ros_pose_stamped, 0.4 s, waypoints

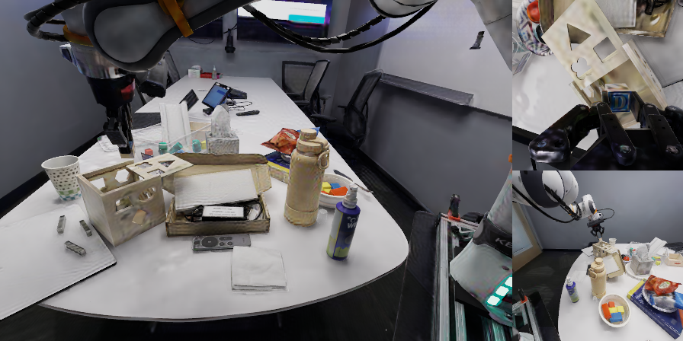R 737 275 227, 24 -16 -96, -70 65 -29, 28. Camera 195 554 443, 50 -74 -45, -82 -57 5
pose: {position: {x: 0.7373, y: 0.2753, z: 0.2269}, orientation: {x: -0.399, y: 0.905, z: -0.125, w: 0.077}}
gripper: {position: 0.0285}

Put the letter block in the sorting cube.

pose: {position: {x: 0.7583, y: 0.2966, z: 0.2104}, orientation: {x: -0.389, y: 0.905, z: -0.148, w: 0.090}}
gripper: {position: 0.0005}
